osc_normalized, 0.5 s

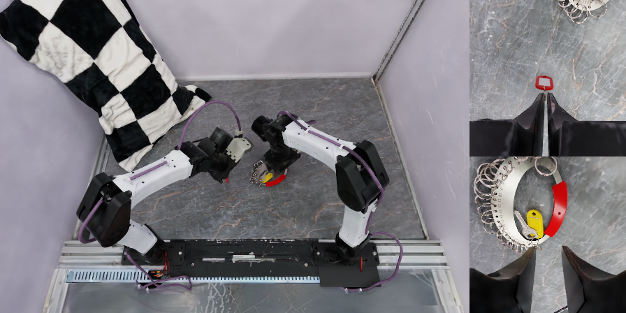R 261 -92 74, 10 -17 -98, -78 -63 3, 29. L 241 73 92, 30 -40 -86, -79 -61 1, 2. Camera -167 14 956, 48 3 -88, 1 -100 -3

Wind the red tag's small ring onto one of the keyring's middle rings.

[0.042, 0.057, 0.012, 0.221, 0.202, 0.470, 0.36, 0.000, 0.000, 0.000, 0.000, 0.000, 0.000, 1.00]
